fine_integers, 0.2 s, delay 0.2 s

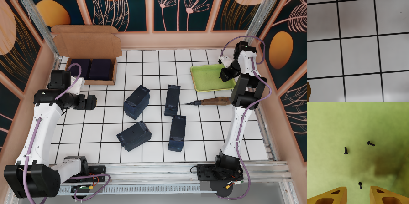R 497 -421 30, 14 7 -99, 43 -90 0, 19. L 268 300 187, 45 -4 -89, -8 -100 0, 91. Camera -166 -7 939, 49 -1 -87, -2 -100 0
49656,-42132,3024,-30195,-6794,-2356,1930,26769,30033,18743,30321,-1263,7302,9104

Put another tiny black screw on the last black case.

49598,-42092,1691,-29617,-8553,-2138,1800,26781,30030,18746,30330,-1274,7303,9182
